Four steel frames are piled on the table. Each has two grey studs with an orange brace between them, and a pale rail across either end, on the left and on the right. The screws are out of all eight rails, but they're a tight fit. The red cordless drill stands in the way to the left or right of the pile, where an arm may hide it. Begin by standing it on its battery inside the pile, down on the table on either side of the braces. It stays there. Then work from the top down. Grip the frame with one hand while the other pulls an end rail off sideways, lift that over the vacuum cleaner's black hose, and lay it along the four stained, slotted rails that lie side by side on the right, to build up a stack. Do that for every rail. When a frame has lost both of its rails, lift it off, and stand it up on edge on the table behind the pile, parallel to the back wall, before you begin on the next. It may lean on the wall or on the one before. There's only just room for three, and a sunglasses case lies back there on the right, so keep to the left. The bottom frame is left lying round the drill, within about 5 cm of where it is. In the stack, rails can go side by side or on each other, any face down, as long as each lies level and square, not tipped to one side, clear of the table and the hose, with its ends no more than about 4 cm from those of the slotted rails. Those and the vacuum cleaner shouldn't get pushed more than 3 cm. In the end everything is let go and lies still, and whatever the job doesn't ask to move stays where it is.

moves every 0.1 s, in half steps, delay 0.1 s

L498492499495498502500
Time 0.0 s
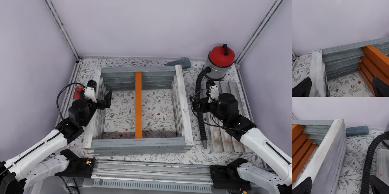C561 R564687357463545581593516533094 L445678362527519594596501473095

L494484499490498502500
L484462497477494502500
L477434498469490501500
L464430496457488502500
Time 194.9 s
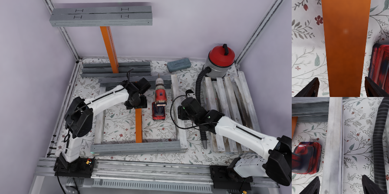C561 R549710350488576564599508510069 L487726361510598515599489504071

R479488517512510508500
R483484517512508508500
R484486515510508507500
R482488514511508505500
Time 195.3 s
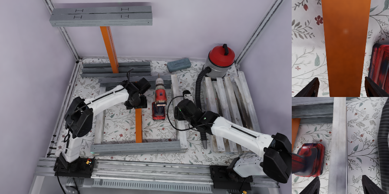C561 R546711351487574566599509509069 L487726361510598515599490504071

R481488513509508504500
R482488514509508504500
R489482515508508506500
R493474519510508507500
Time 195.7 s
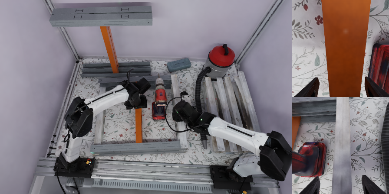C561 R544713350488574566599508509069 L487726361510598515599490504071

R494470517510508507500
R494472517510506507500
R495472515510506507500
R495472515508506506500
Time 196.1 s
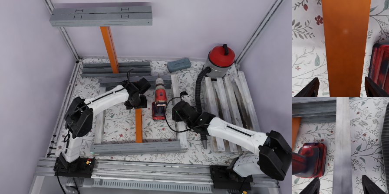C561 R543713351488573567599508509069 L487726361510598515599490504071

R496476514508506506500
R497478512506504505500
R497484507505502504500
R498490504
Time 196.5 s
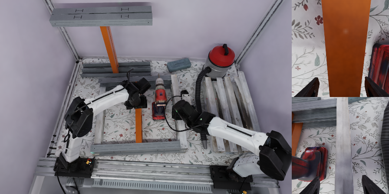C561 R543711352488571570599510507069 L487726361510598515599490504071

R499494502
R500496500
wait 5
R503508499496500498500
R503518499495500496500
R503540499492500489500
R504560497487500485500
R505580498483500481500
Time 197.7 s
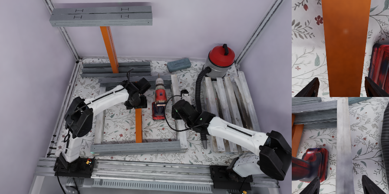C561 R543711353488571570599510506069 L487726361510598515599490504071

R506592496482500478500
R506578496483500481500
R506564496485500484500
R504542497492500489460 L500500500500500500460
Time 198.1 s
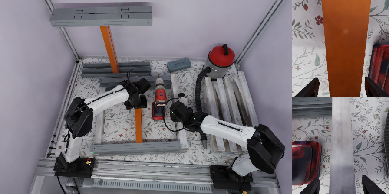C561 R543721352494576564600502506069 L487726361510598515599490504071

R504528497493500492460 L500500500500500500460
R504522497494500493460 L500500500500500500460
R504520497494500493475 L500500500500500500477
R504520497494500493476 L500500500500500500478
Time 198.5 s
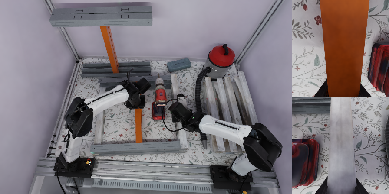C561 R543723352496577563600501506035 L487726361510598515599489504033

R504520497494500493476 L500500500500500500478
R504520497496500494490
R534520494495506496490
R565522493494512495490
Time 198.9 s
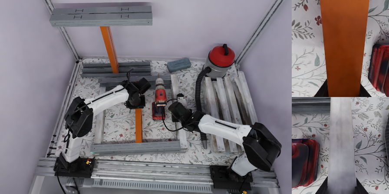C561 R543723353496577563600500506035 L487726361510598515599489504033

R594522489492516494490
R595522487492516494490
R588524486493516472490
R582522490495516454490 L496502503
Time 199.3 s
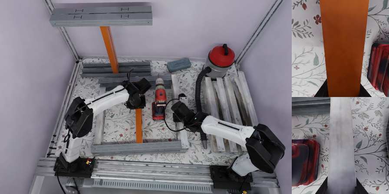C561 R544723352492577563600505506034 L488726360510598515599489505033

R579522491497518437490 L493502506
R579520493499518422490 L494502504
R581520492497518450490 L496500505
R586522492495516478490 L496502505
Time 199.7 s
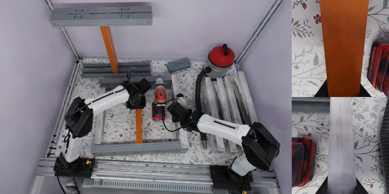C561 R544723352503577563600493505034 L488726360510598515599489505033

R587522488495512502490
R589522489492512516490
R586522487493512492490
R578522488493514463490 L496502503
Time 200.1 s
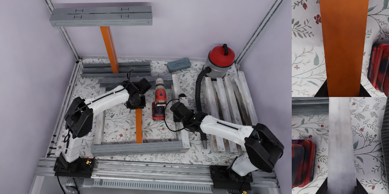C561 R546723353496577564600501505034 L488726360510598515599489505033

R573522490495516445490 L493502506
R573520490496516428490 L493502506
R575520491498516453490 L495500506
R580522489495514482490 L496500505
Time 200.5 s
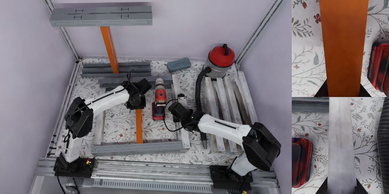C561 R546723353504577564600491504034 L488726360510598515599490505033

R584522486493512506490 L498502504
R586522487491512520490 L498502504
R581522487492512494490 L498500504
R575522487492514465490 L498500504
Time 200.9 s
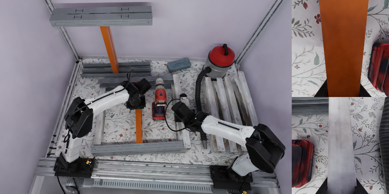C561 R547723353496577564600501504034 L487726360510598515599490505032

R568520488496516443490 L497502505
R568520488497516426490 L497502505
R571520489498516453490 L499500506
R579522486495514482490 L500500504
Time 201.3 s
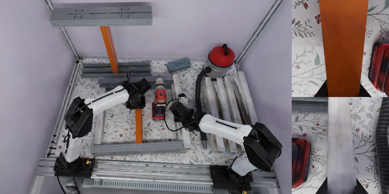C561 R547723353505577564599490504034 L487726360509598515599490504032

R584524486494514508490
R586524487492514523490
R579522486491514496490
R572520488491514467490
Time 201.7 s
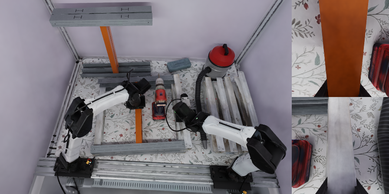C561 R549723353496577564600501504034 L487726360509598515599490504032

R568520488494516442490
R562518490497516430490
R568520488497516454490
R575522487496516485490 L504500502
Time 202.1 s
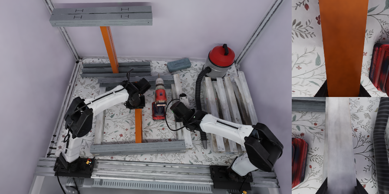C561 R549723353506577563599489505034 L487726360509599515599490504032

R579524486493514510490 L506500501
R582524486493514525490 L506500501
R575522487493514501490 L506500501
R562520490495516473490 L506500501
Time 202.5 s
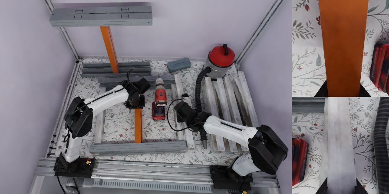C561 R552723353499577564600497504034 L486726361509599514599490503032

R541520488496514452490 L506500501
R519512491500508445490 L506498501
R514494498503504475490 L506498501
R523484502506504505490 L506498501
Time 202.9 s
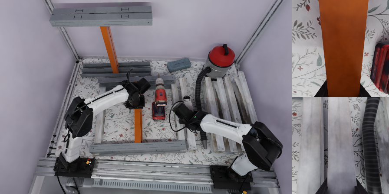C561 R556728351516579560598480501034 L486727361508599514600491503032

R534484503503506530490 L508498502
R535484501503506546490 L506498501
R514486502503502521490 L508498502
R493488501504496495490 L506498501
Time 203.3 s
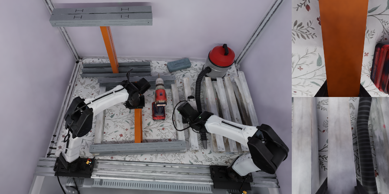C561 R562727351512580559599488496034 L486727361508599514600491503032

R481494502504494469490 L506498501
R486494502504496453490 L506498501
R505492504505500476490 L506498501
R526490501505504504490 L508498502
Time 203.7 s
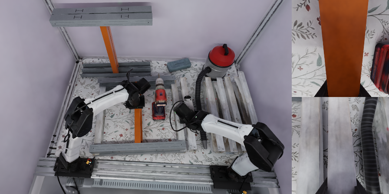C561 R557727351515579560598481500034 L486727361508599514600491503032

R538484500504504524490 L506498501
R534478498502504534490 L506498501
R517472501502500538490 L508498502
R498478504503496530490 L506498501
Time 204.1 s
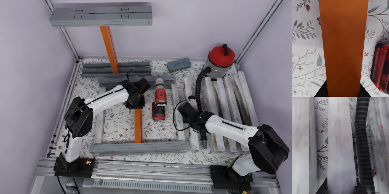C561 R562726351512579559599488496034 L486727361508599514600491503032

R494490499502494519490 L506498501
R495498497500494509490 L508498502
R497500496501494507490 L506498501
R500500496502494505490 L506498501
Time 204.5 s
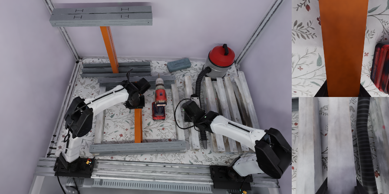C561 R562724351505580560600497496034 L486727361508599514600491503032

R502500496503496504490 L508498502
R503496499 L506498501
R501492503 L506498501
R500492504 L508498502
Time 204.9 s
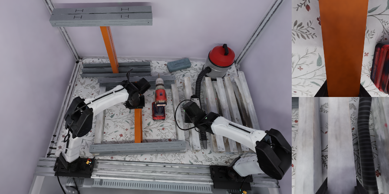C561 R562725351504580560600498497034 L486727361508599514600491503032

R499496502 L508498502
L506498501
L506498501
L506498501
